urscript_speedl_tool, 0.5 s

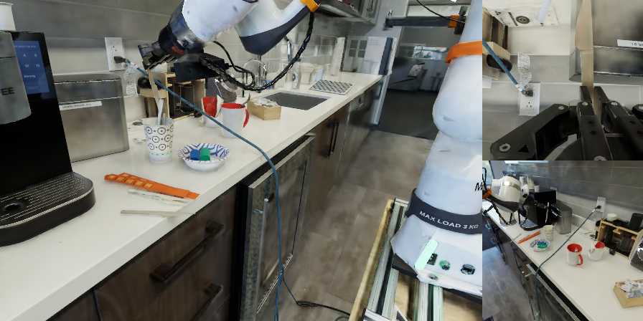R -226 69 748, -67 47 57, -63 4 -77, 9. Camera 336, 2 40 92, 100 -5 0

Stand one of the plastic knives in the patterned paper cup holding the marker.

speedl(in_tool([0.004, -0.013, 0.022, 0.00, -0.12, 0.01]), a=5)
rq_move(255)
